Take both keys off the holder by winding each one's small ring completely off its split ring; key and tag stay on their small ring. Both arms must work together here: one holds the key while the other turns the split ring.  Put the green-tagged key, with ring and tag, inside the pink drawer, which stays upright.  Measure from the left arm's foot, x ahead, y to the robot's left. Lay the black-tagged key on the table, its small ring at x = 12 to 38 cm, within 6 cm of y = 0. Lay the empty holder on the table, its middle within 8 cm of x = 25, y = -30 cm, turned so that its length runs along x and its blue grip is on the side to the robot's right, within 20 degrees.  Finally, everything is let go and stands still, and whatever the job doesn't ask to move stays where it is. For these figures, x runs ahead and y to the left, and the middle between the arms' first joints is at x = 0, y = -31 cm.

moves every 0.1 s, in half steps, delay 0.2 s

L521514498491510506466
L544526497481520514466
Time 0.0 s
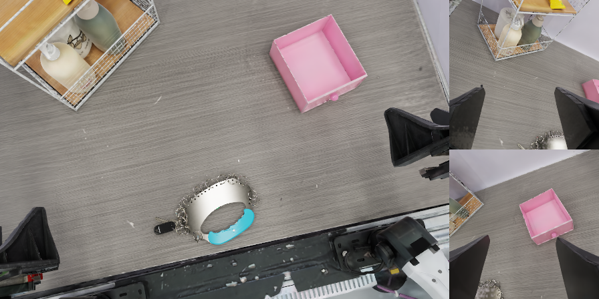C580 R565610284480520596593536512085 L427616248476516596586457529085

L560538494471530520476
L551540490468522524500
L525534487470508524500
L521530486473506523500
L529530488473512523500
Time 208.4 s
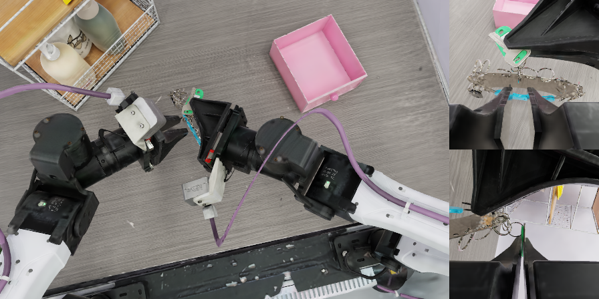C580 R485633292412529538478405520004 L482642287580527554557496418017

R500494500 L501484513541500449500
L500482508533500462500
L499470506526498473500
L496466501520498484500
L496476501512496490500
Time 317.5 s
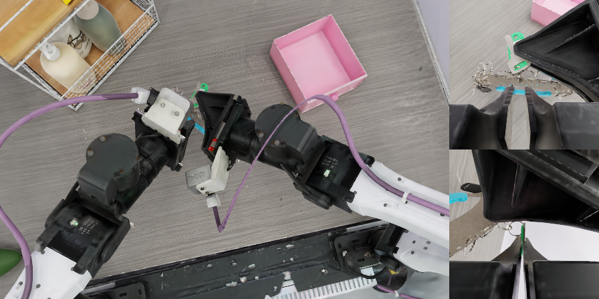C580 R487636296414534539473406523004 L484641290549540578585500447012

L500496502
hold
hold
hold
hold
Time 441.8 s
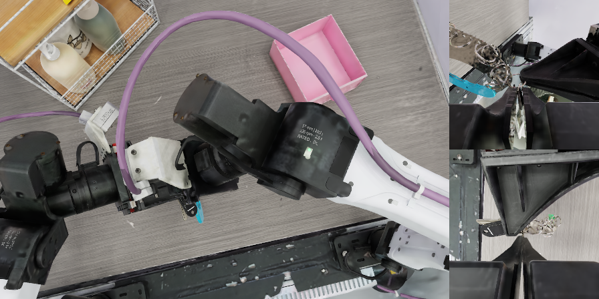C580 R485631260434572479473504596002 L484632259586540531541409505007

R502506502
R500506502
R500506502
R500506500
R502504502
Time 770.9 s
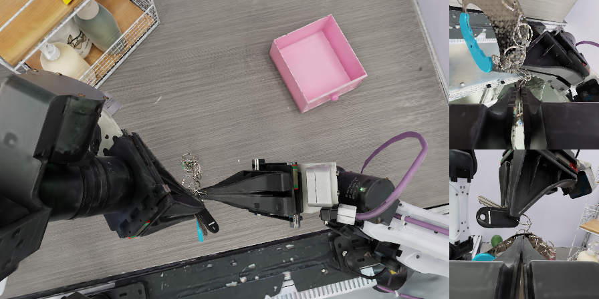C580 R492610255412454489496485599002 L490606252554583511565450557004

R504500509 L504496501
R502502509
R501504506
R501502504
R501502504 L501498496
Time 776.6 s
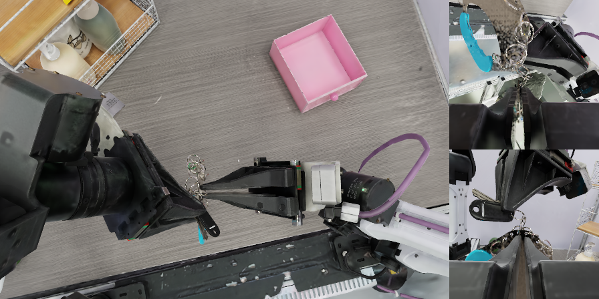C580 R493610256413451491498485599007 L491605251556582510565449556004

R500496498
R500496498
R500496498
R500496498
R500496498
R500496498
R502496498
R502494498
R500496498
R502496500
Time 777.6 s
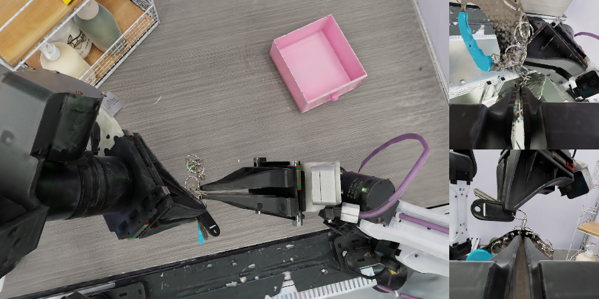C580 R493610255413451490497485599007 L491604251556582510565449556004

R502496500
R502496500
R502496500
R502494500
R500496500
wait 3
R502498500
R504500501
R508502502498500489500 L500502500504502499497
R510502500496502479500 L500502500506504499497
R510504502495504466500 L500502500511506498497
R501516506491506453500 L498504500513508497497
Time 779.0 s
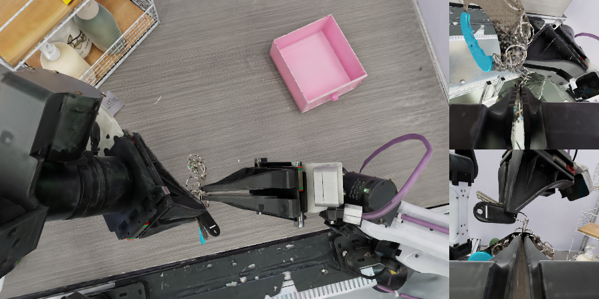C580 R493608254414451489496484599007 L491604252557582510565448556004

R489536512488508442500 L496504497517510495497
R482558519481510433500 L497502495520510494497
R481574521479510426500 L497500495524512493497
R483580521479512424500 L499498496524514491497
R488578516480512422500 L500500498526514491497
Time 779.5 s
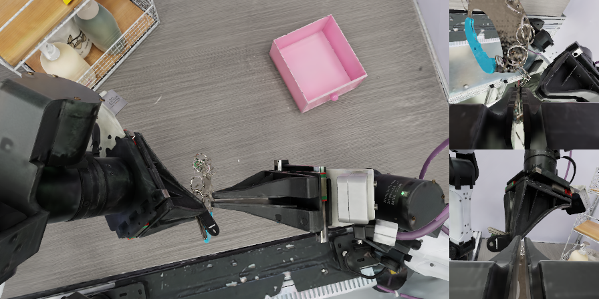C580 R497599252409461490497482598007 L491605252558581512566445551004

R493576513482512423500 L502500500526514491497
R496572509482512423500 L502500502524514491497
R498572508483512425500 L502498502524514491497
R498578508482514423500 L502498502524512491497
R503580507484514423500 L500500502522512490497
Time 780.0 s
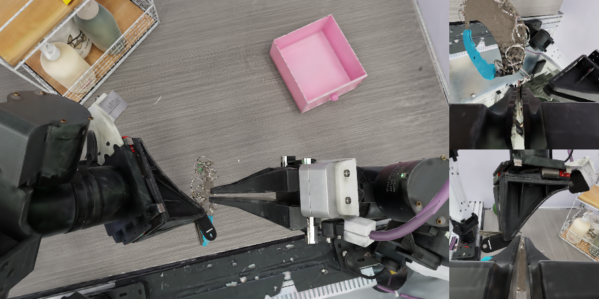C580 R495598254400491496497488599007 L491606251561577518567438540004

R507576506484512423500 L500498502522510492497
R511568504487512426500 L502496502520510492497
R512564502487512428500 L504496503515508495497
R514562501488510430500 L504498503511506496497
R516560499488510432500 L502498502507504495497
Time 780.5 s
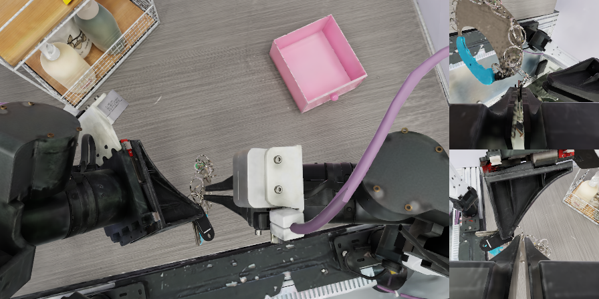C580 R494598255403525502500495600007 L490606251565573522567432530004

R520558500489510434500 L502500500507504495497
R519556498489510436500 L502500500505504497497
R519554496490508441500 L500500500505502497497
R521552496491506453500
R524550495493504464500
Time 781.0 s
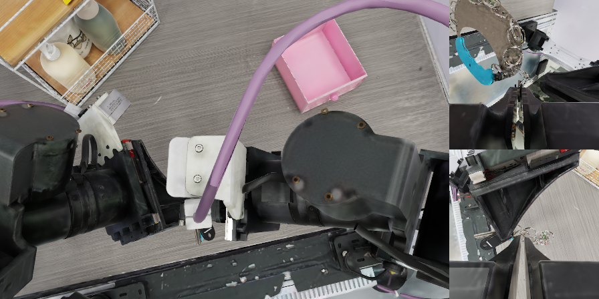C580 R492599255415553505505498600007 L491606251566572523566430527004

R526544495495502474500
R517532495495502483500
R507526495497500487500
R505524497496500489500
R503520496498500491500
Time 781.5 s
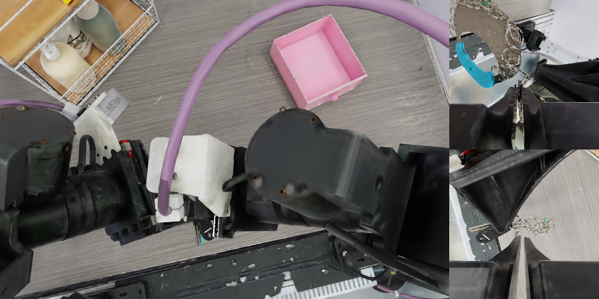C580 R494603255425565506507499600007 L491605251567570524566429525004

R500516498497500493500
R500510500
R498506500
hold
hold
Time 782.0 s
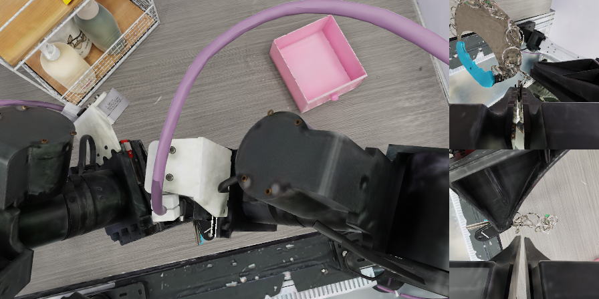C580 R495605255428569505507500600007 L491606251567570524566429525004

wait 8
R502498498
R503498495
R504498493
R504498491498502500500
R504500491
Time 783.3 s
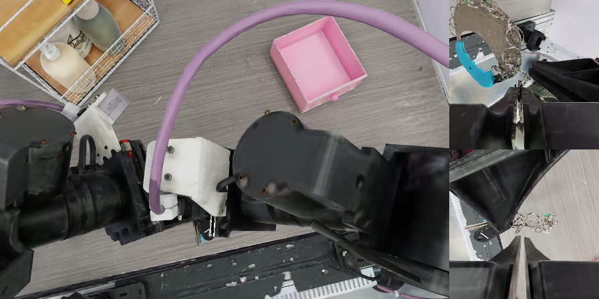C580 R495606255428569505507500600007 L491606251567570524566429525004

R502502492
R501504494
R501506496
R498508498
R498510498
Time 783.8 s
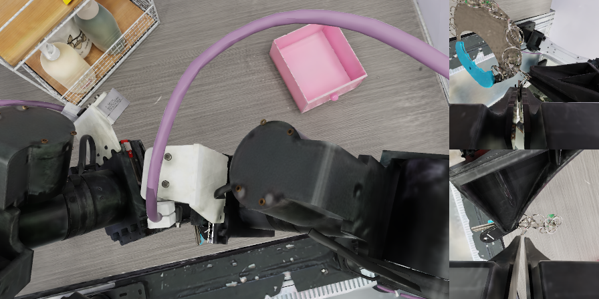C580 R495606253428569504507501600007 L491606251567570524566429525004

R496510499
R494508501
R493504503
R493502503
R496502501
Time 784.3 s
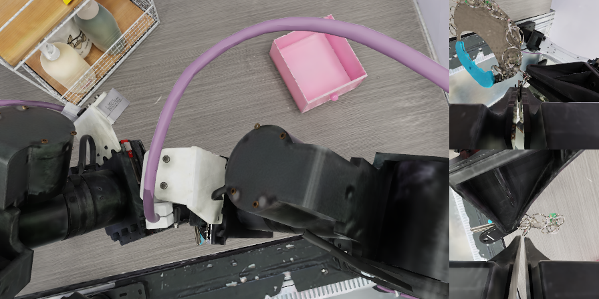C580 R495607253429570504507501600007 L491606251567570524566429525004

R496502501
R496502501
R496502501
hold
hold
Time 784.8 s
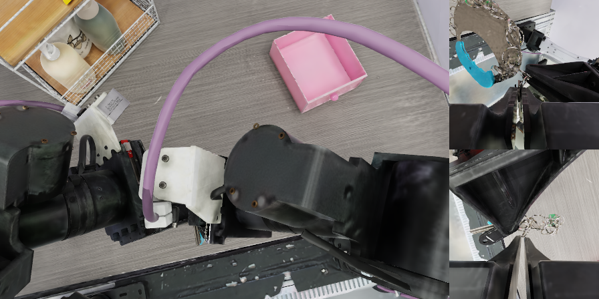C580 R494607253429570504507501600007 L491606251567570524566429525004

R500494500
R502494500
R502494500
R502494500
R502494500
R502496500
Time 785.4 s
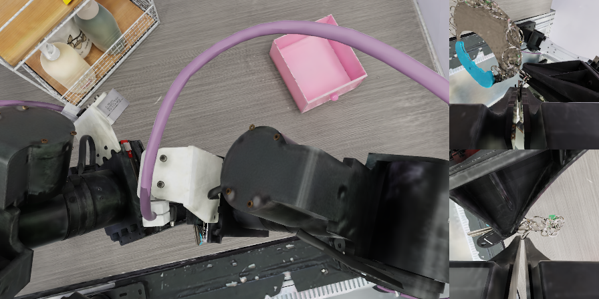C580 R494608253429570504508501600007 L491606251567570524566429525004

hold
hold
hold
hold
R502504500
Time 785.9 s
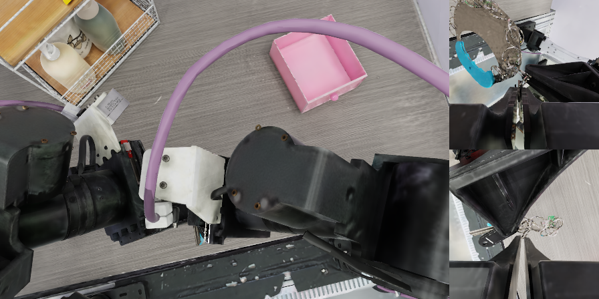C580 R494607253428569505508501600007 L491606251567570524566429525004

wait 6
R502504502
R501504504
R501504506
R502504509
R501504506
R501504504
R501504504
R501504504
R500504502
R500504500
R500504500
R500504500
R500504500
R500504500
R500504500
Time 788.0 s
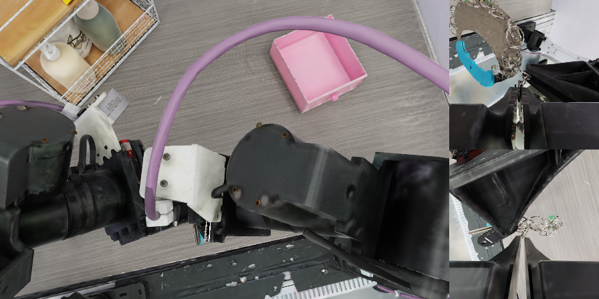C580 R494607253428569505507501600007 L491606251567571524566429526004

R500504500
R500504500
R500504500
hold
R498502500500500500492
R498502500500500500492
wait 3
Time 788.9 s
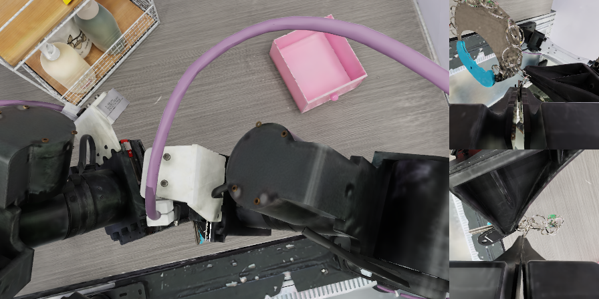C580 R494608253428569504507501600001 L490606251567571524566429526004

hold
hold
hold
hold
hold
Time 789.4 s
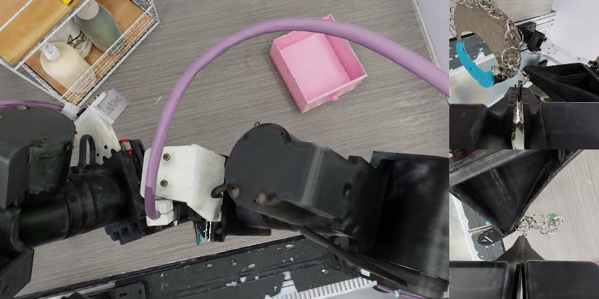C580 R494608253428570504507501600000 L490606251567571524566429526004

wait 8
R498498500500500502514
R498498500500500502509
R498498500500500502507
hold
hold
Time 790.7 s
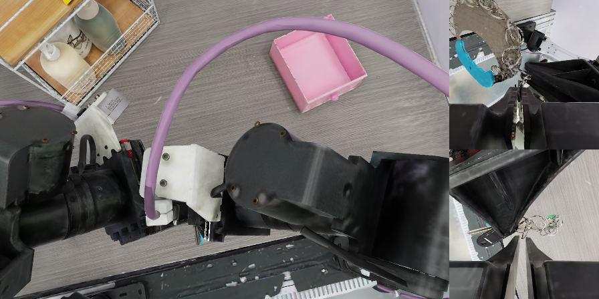C580 R494608253428569504507501600009 L491606251567570524566429526004

hold
hold
hold
R502498500
hold
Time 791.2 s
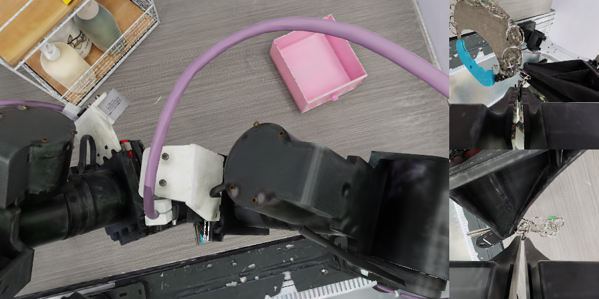C580 R493608253428569504507501600007 L491606251567570523566429526004

R502496502
R500496502
R499494504
R497492505
R497492505
R497490504
R500488500
R500484498
R502484498
R500484498
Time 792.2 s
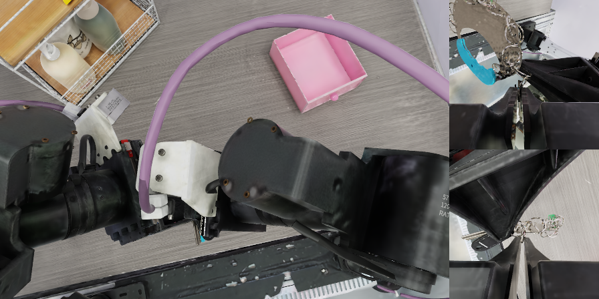C580 R493609254429570505508501600007 L491606251567570524566429526004

R502488498
R502496498
R502504498
R502504498
R502504498
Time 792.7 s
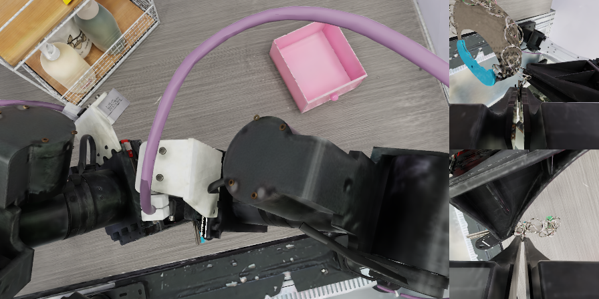C580 R493607254427568505508501600007 L491606251567570524566429526004

hold
hold
hold
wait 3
R500500500502500500493
R500500500502500500493
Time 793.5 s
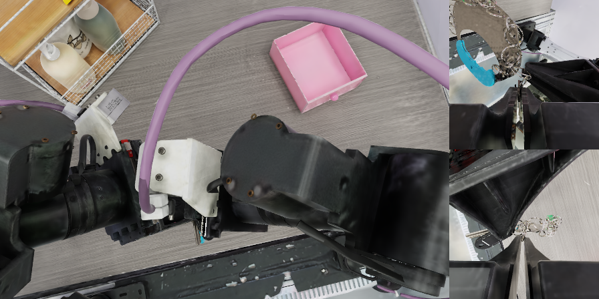C580 R493607254428569504507501600007 L491606251567570524566429526004

hold
hold
hold
hold
hold
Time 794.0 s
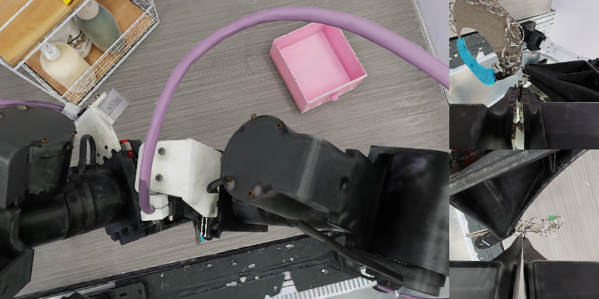C580 R493607254428569504507501600004 L491606251567570524566429526004

hold
hold
hold
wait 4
R502500500500500508497
R500500500502500519497
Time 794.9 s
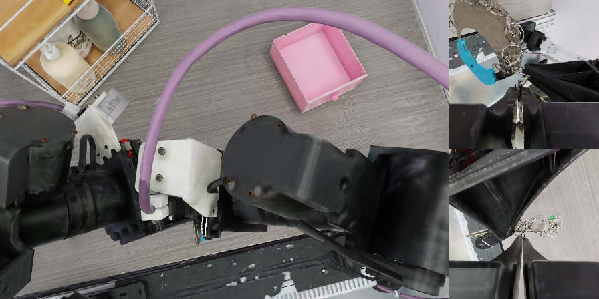C580 R493607254428569504507501600003 L491606251567571524566429526004

R500500498502500529497
R500498498501500535497
R498500500500500539497
R496500499499500543497
R496500497499500545497
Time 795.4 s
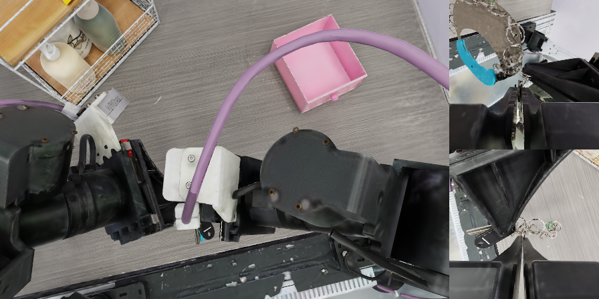C580 R493607254420559507507499600003 L491606251567571524566429526004

R495500497499500545497
R494500499497500542497
R492502498498498540497
R492502498496498536497
R492502500497498534497
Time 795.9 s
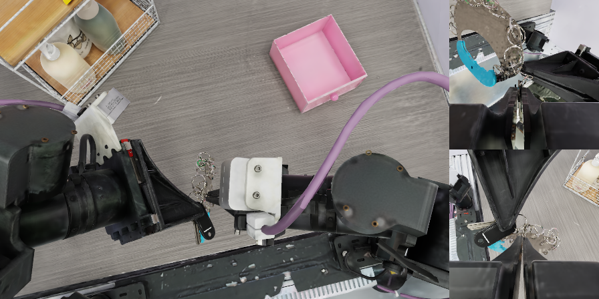C580 R494607254405530508507497600003 L491606251567570524566429525004

R492502500495498522497
R494502501494498511497
R494502499493500503497
R494502499494500501497
R494502499494500501497
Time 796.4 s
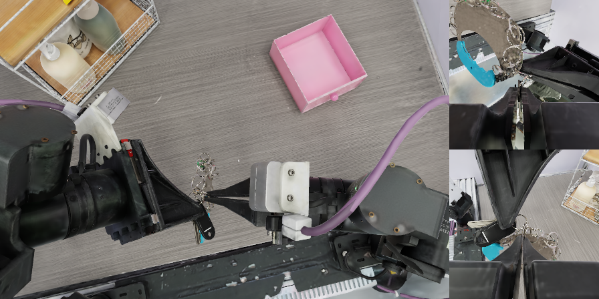C580 R493608254401514507507497600003 L491606251567570524566429525004

R494502501
R494502501
R494502501
R494500501
R496500501
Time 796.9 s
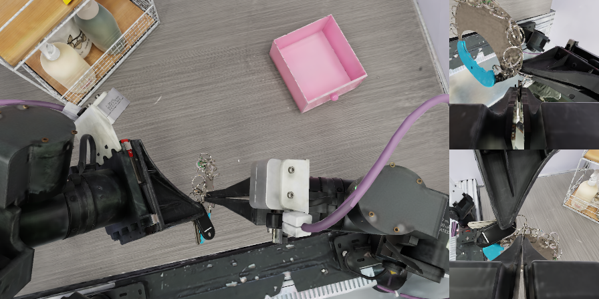C580 R493608254401514507507499600003 L491606251567570524566429525004

R496500501
hold
hold
hold
L502496498
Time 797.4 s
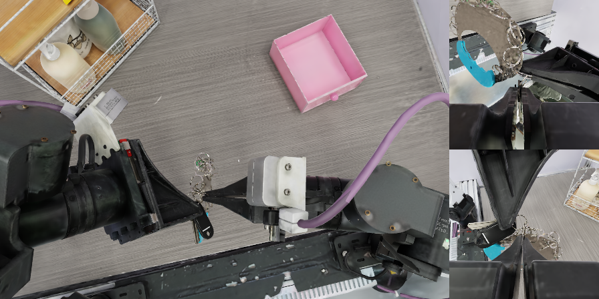C580 R493608254401514508508500600003 L490606252566571524566430526004

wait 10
R500498500502500511497
R500498500502500519497
R500498500503500533497
R500498498503500542497
R500496498502500547497 L502496500
R502496498500500549497 L502496500
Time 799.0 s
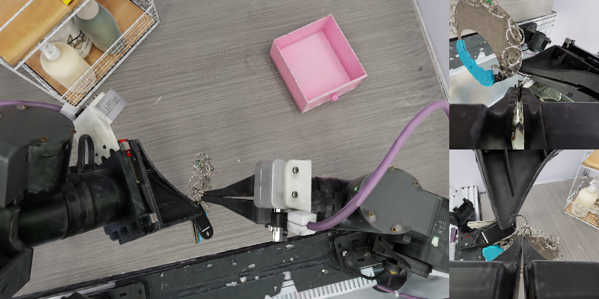C580 R492608254400504507507498600003 L490606251566571524566430526004

R502496498499498551497 L502496500
R502494500499498551497 L502496502
R502494500499498551497 L502496502
R504492501500500549497 L502496502
R506490499500500547497 L502496502
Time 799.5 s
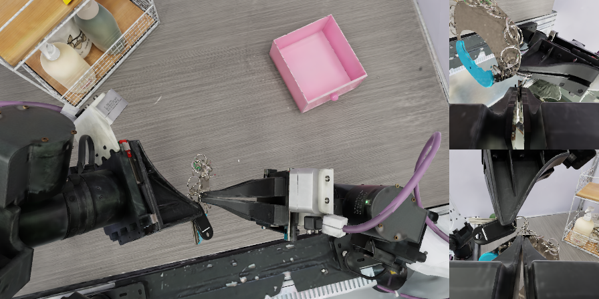C580 R492609254403475506506497600003 L490606251566571524566430527004

R508488502499502545497 L502496502
R507492504496502530497 L504494501
R509492504494504519497 L504496501
R509492504492504509497 L504496501
R507498504493504505497
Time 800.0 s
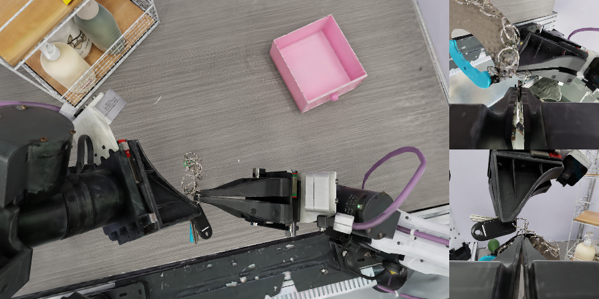C580 R491609254412452503506496600003 L490606252566571524566430526004

R504504503492502500497 L498506500
R502506502492502500497 L498508498
R502506502492502498497 L496508497
R500508502494502499497 L496508497
R500508502 L496510497
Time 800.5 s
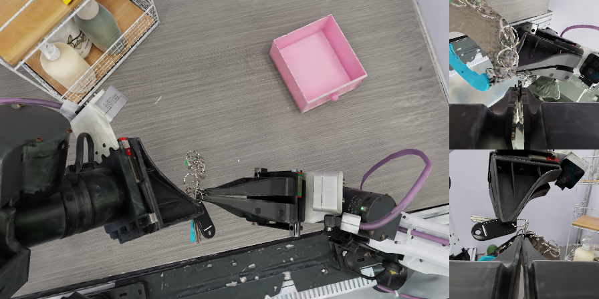C580 R492607255414449504507497600003 L491605252568569525565428525004

R500508502 L496510497
R500508502 L496508497
R500508502 L496508499
R500508502 L496508499
R499508504 L496508499
